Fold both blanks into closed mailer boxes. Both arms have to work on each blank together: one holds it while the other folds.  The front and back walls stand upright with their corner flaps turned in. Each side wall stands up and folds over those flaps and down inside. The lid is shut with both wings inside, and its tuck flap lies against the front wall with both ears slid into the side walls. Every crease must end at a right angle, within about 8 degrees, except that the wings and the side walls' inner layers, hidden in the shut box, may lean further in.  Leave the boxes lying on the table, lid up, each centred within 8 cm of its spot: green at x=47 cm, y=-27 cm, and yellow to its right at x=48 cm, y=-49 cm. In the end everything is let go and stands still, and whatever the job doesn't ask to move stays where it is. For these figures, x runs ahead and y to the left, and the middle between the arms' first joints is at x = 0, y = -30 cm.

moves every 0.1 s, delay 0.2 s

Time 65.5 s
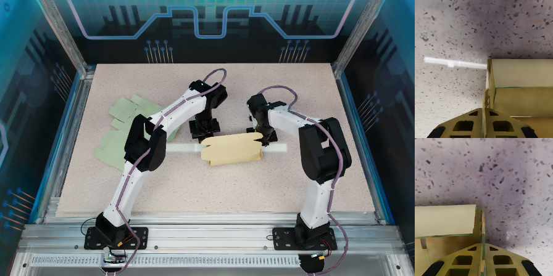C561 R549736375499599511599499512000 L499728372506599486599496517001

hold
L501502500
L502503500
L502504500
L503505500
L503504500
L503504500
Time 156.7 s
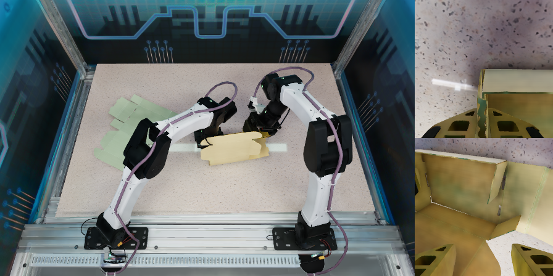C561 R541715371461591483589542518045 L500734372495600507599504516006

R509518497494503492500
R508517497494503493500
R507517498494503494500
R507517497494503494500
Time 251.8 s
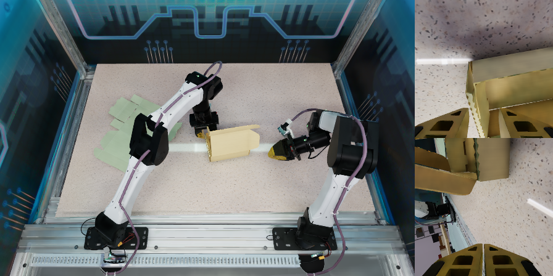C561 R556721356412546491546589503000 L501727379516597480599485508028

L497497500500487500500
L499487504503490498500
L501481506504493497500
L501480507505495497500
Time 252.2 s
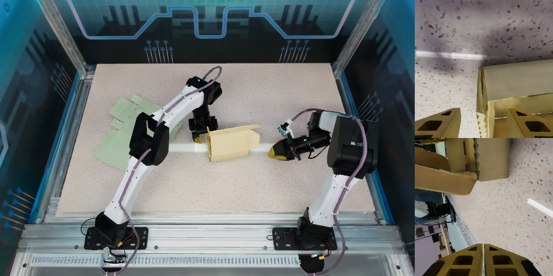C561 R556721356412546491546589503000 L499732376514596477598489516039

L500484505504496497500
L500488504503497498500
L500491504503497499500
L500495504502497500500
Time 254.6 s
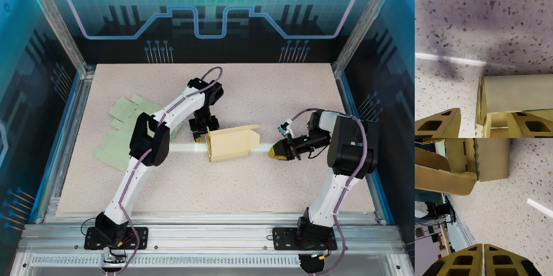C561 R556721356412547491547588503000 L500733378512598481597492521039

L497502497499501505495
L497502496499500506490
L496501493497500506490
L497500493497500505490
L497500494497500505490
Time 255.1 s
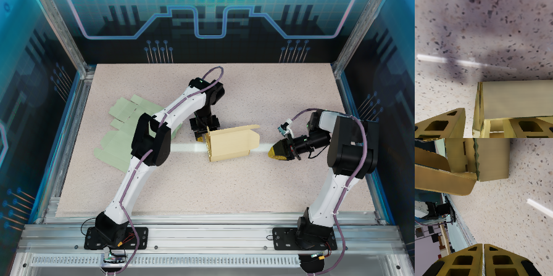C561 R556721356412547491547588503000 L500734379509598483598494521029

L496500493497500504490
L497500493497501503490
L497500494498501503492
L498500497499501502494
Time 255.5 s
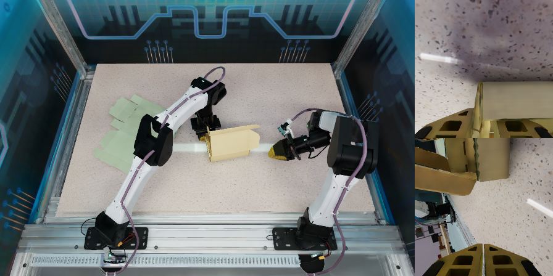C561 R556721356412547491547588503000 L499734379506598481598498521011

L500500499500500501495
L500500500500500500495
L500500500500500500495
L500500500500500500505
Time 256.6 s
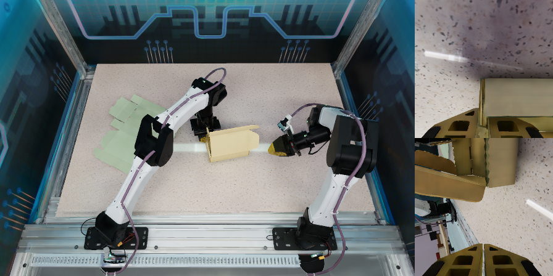C561 R555716360412546488545589508000 L499734378505598480598500520006

R472501502495499508500
R477502497495500506500
R486504498496502505500
R494507505497503504500
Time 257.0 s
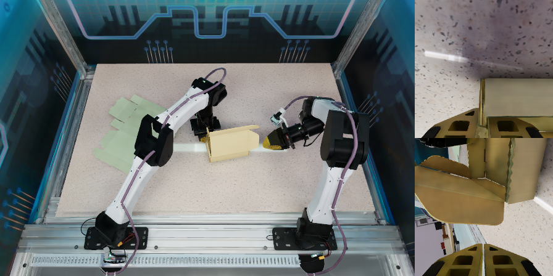C561 R548715362411541481540591508000 L499734378505598480598500520006

R496509511498504503500
R495511517498504503500
R494513522499504503500
R492515523499503504500
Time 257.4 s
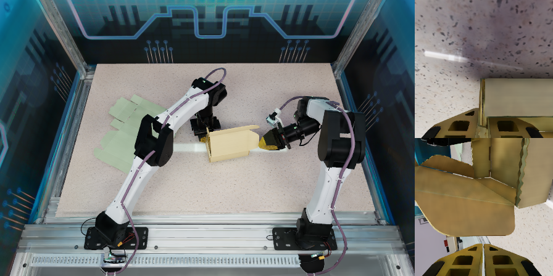C561 R547714363410540481540592506000 L499734378505598480598500520006

R491516520498502504500
R491515520498503504500
R491515520498503503500
R486515520499503503500
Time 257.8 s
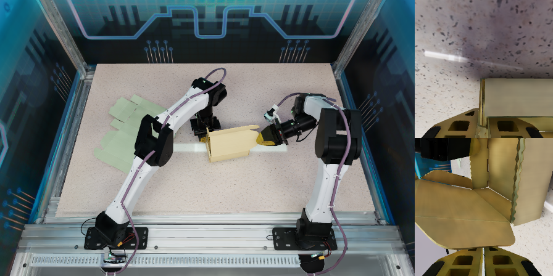C561 R546716368410540481540592506000 L499734378505598480598500520006

R482516520499503504500
R478515515499503504500
R478514512498503504500
R485512509499503504500
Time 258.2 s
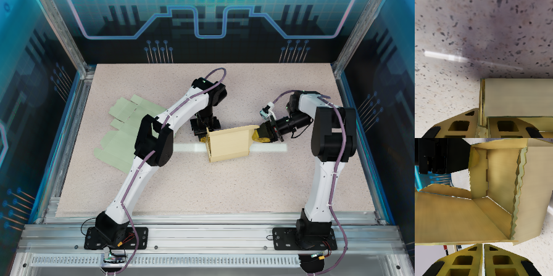C561 R541717372411541481540591506000 L499734378505598480598500520006

R492511506499503504500
R497510505498503504500
R498510504498502504500
R499510503498502504500
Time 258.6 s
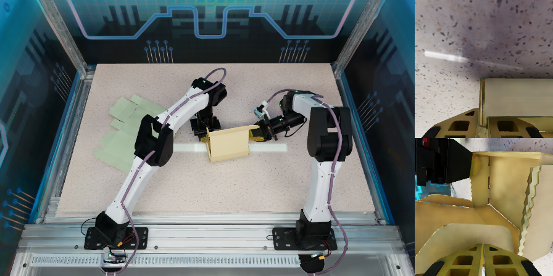C561 R538718373410541482540591507000 L499734378505598480598500520006

R499510503498502504500
R499510503498502503500
R499508501
R500505500
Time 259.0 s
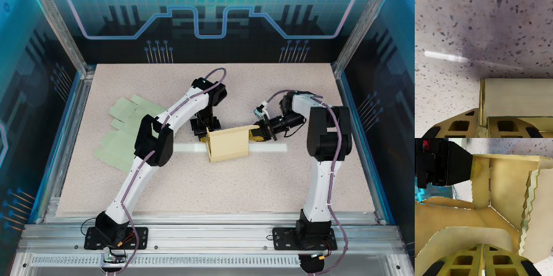C561 R537719374409538482538592505000 L499734378505598480598500520006

R500503499
R501502499
R500502498
R500501498
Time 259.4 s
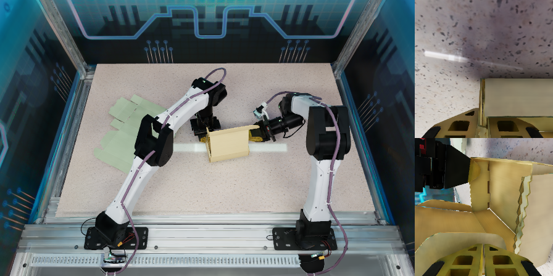C561 R537720374409537483537593505000 L499734378505598480598500520006

hold
hold
hold
hold
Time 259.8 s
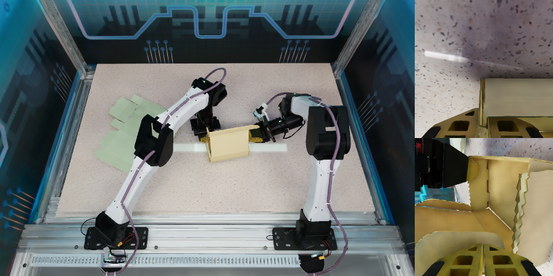C561 R537720374409537483537593504000 L499734378504598480598500520006

R512499502
R524499503500498500500
R535501507499499499500
R540501510500499497500
R538483510503500484520
R533467512505501472520
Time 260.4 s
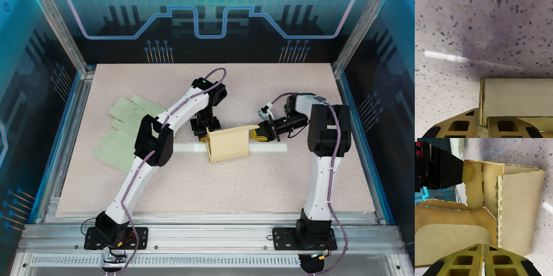C561 R545722377408536485536593502000 L499734378504598480598500520006

R531451516509503464513
R532436522513506460500
R523441518509516460527
R513455508503527461527
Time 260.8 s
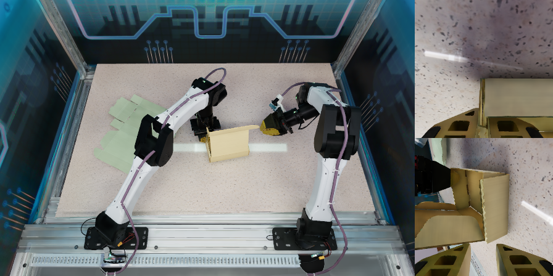C561 R554712383420559492559581507020 L499734378504598480598500520006

R505467499499534462513
R505472500500538463500
R509471504502540463500
R513470506503542462500
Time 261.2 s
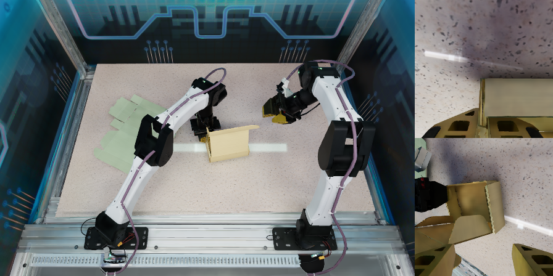C561 R553699381445583506583556490046 L499734378504598480598500520006

R512466507506543463500
R511458510509542464500
R507462503507543478500
R504473498504544491500
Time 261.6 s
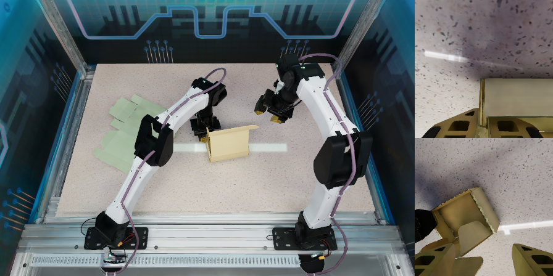C561 R549695381474595516589530465046 L499734378504598480598500520006

R503489491500545500500
R500490489500545503500
R495490487501542505500
R492486485503540505500
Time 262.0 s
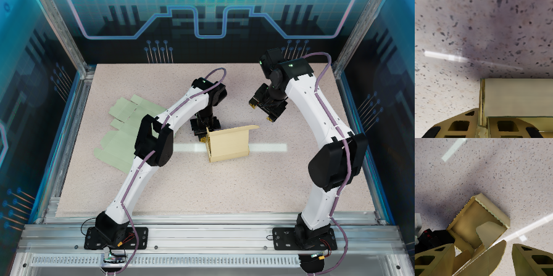C561 R545691380489597520568523430046 L499734378504598480598500520006

R499483491506529502500
R505481498508517500500
R510483504508510498500
R511485505508506496500
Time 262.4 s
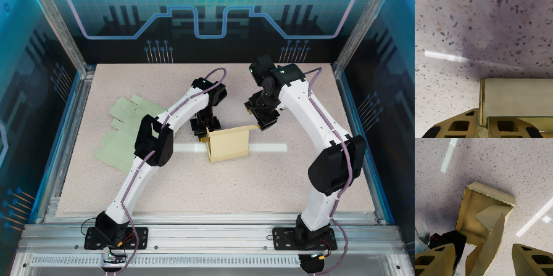C561 R540691375489598518546521414046 L499734378504598480598500520006

R510485505508504496500
R510485505509503496500
R509486505508502496500
R507489504506501497500
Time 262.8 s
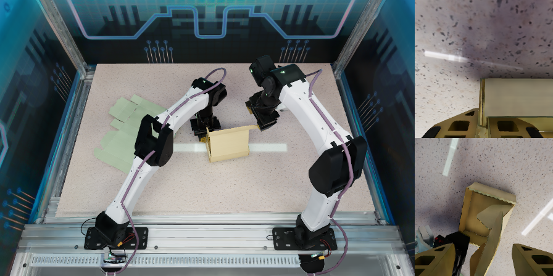C561 R541690375490598519541522412046 L499734378504598480598500520006

R504495504504501498500
R501499504
R499500503
R499500502
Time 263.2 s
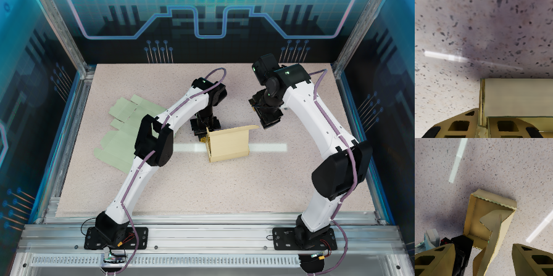C561 R543687375493597525540526412046 L499734378504598480598500520006

hold
hold
hold
hold
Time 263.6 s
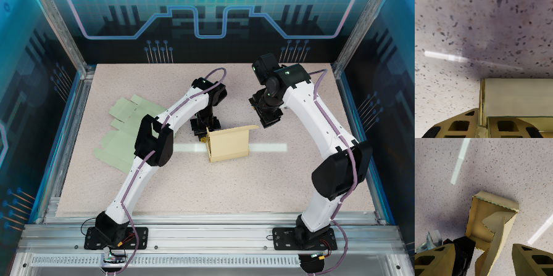C561 R543687376494596526540527412046 L499734378504598480598500520006

R500513496496502498500
R501525492493505497500
R501524493493505497500
R501516496495503498500
R500514503
R499519505
R499525505
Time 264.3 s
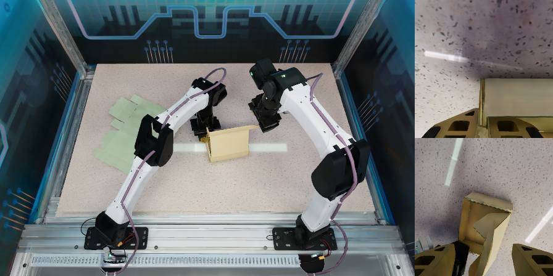C561 R543691374495597523538523410046 L499734378504598480598500520006

R500528504498501498500
R500523504498501498500
R501516502
R500509503498501499495
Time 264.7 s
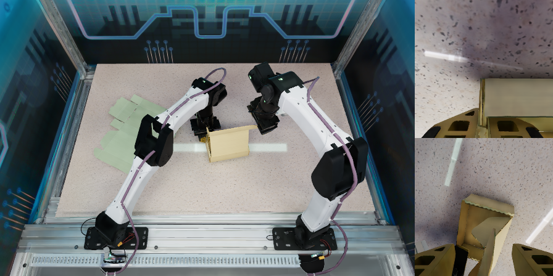C561 R543696375496597522538522410046 L499734378504598480598500520006

R501509501498501498495
R501509500497501498490
R501509500497500498490
R501509500497500498490
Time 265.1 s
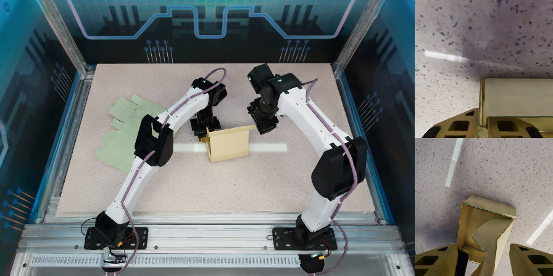C561 R543697375496597523537523410040 L499734378504598480598500520006

R501507500497500499490
R501504499498500499490
R501501499499500500490
R501500499500500500490
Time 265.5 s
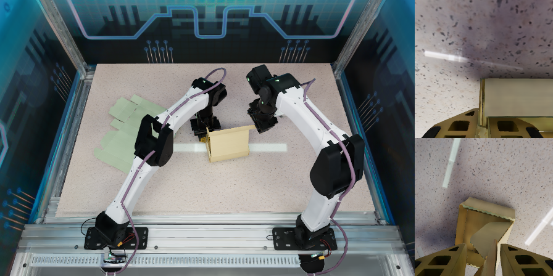C561 R543699376497598521537520409023 L499734378505598480598500520006

R501500499500500500491
R501500499500500500493
R501500499500500500495
R501500499500500500495
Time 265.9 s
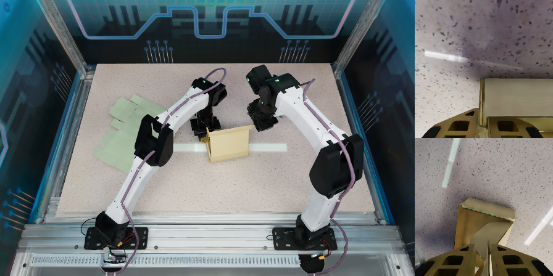C561 R543699376497598521537520409010 L499734378505598480598500520006

hold
hold
hold
hold
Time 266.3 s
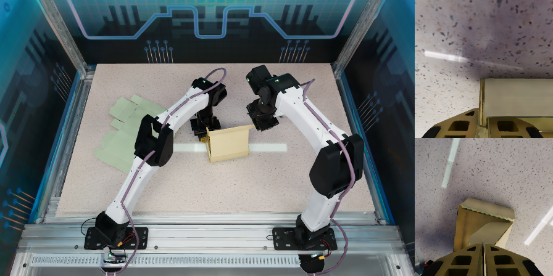C561 R543700376497598520537520409002 L499734378505598480598500520006

hold
hold
hold
R500499499500498500500
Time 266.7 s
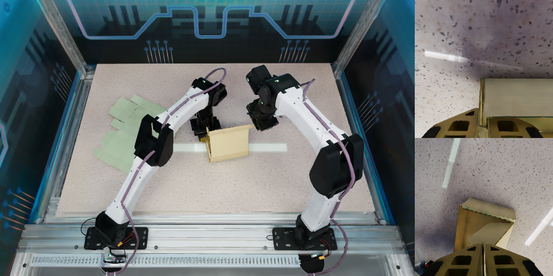C561 R543700376497598521537520409002 L499734378505598480598500520006

R499498500500490498500
R498498501500483497500
R497498503501472495500
R497497504501465493500
R496497504501465493500
R495497505500468493500
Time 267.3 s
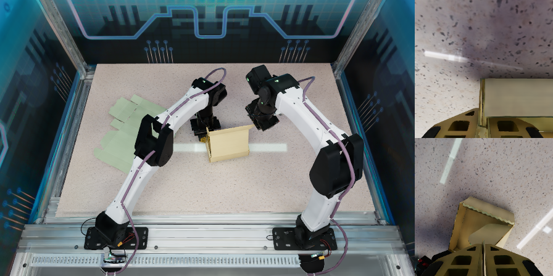C561 R542700376497598522554520419002 L499734378505598480598500520006

R495498506500470493500
R496498506500471493500
R496497505500465492500
R495497506501458490500
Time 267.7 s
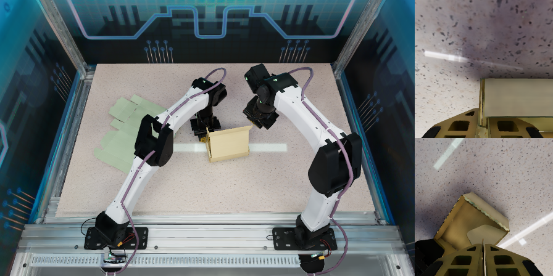C561 R541699377496597522576517437002 L499734378505598480598500520006

R493498505501454489500
R493497505501453489500
R494498504501455489500
R494498503501457490500
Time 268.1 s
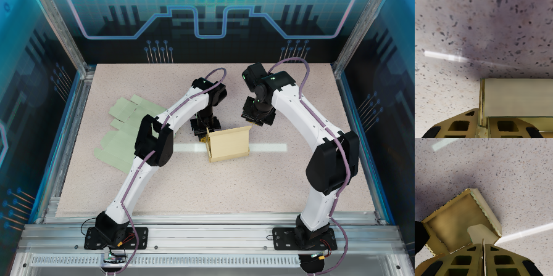C561 R539699378495597522595511472001 L499734378505598480598500521006

R495498503501464491500
R496498503500471492500
R498499503500481494500
R499499503500489496500
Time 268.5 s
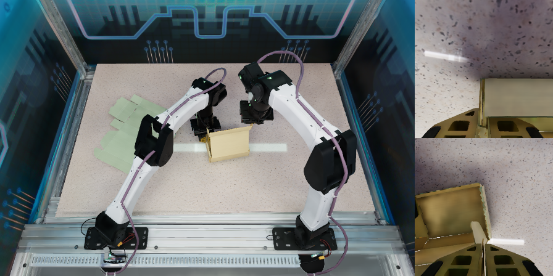C561 R537699378494597522600505504001 L499734378505598480598500521006

R501499503500494497500
R501499503500496498500
R501499503500497498517
R501499503500497498517
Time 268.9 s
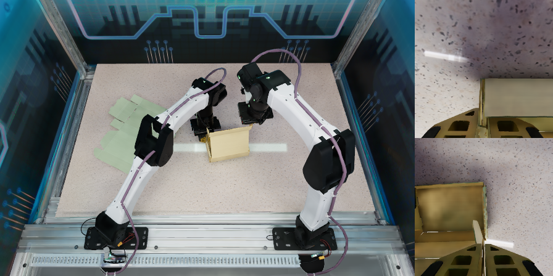C561 R537699377494598521599503514001 L499734378505598480598500521006

R500499503500498499511
R499498504
R498498503
R499499502
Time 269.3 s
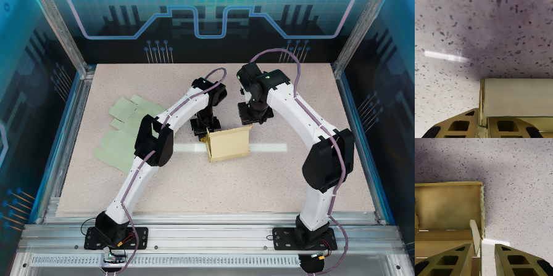C561 R537699378495598521599501517017 L499734378505598480598500521006

hold
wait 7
R499498505499500500509
R498495511498500499509
R497490515
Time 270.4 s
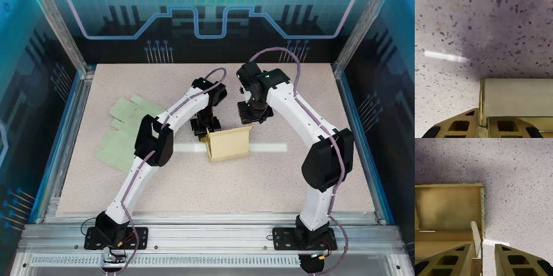C561 R537699378495598521598501517020 L499734378505598480598500521006

R499487514
R500485511
R500484511
R501490506498500499500
